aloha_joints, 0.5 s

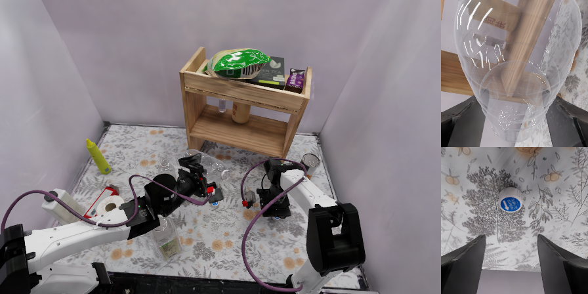R joints 12 96 66 -62 -1 -83, 285 -280 67, -2 0 -100, 100 9 -2, 55. L joints -53 75 50 20 -14 64, 315 5 290, 77 -63 -9, -33 -28 -90, 55. Camera -110 -50 866, 66 1 -75, 4 -100 3
[-0.931, 1.310, 0.868, 0.350, -0.238, 1.109, 0.65, 0.201, 1.674, 1.157, -1.074, -0.009, -1.450, 0.64]

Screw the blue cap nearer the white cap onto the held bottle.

[-0.928, 1.310, 0.876, 0.374, -0.228, 1.120, 0.17, 0.201, 1.674, 1.157, -1.074, -0.009, -1.450, 0.65]
